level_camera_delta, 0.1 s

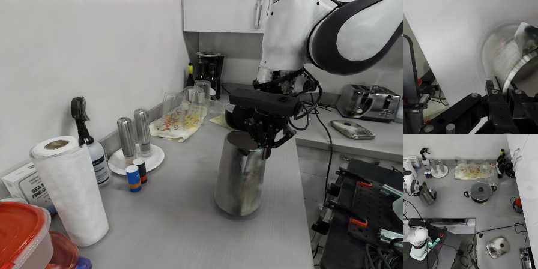R 167 283 423, -1 100 -7, -75 4 66, 8. Camera 501, 1 47 88, 100 -2 0

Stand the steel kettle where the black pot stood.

R494519501500500501492
